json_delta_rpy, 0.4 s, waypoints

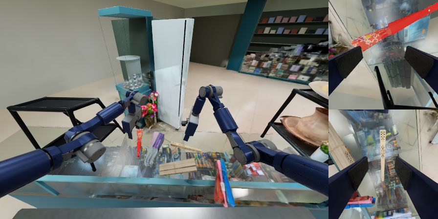R 579 -141 128, 3 14 -99, 95 -32 -1, 52. L 647 204 87, 7 11 -99, -95 31 -3, 85. Base. Camera 111 0 658, 82 0 -58, -1 -100 0

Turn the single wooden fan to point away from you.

{"right": {"position": {"x": -0.1, "y": -3.9, "z": -104.1}, "rotation": {"roll": 0.1, "pitch": 0.1, "yaw": -0.1}, "grip": 0.61}, "left": {"position": {"x": 0.1, "y": 0.0, "z": 0.0}, "grip": 1.00}, "base": {"forward": -0.2, "left": -0.2, "turn_left": 0.0}}
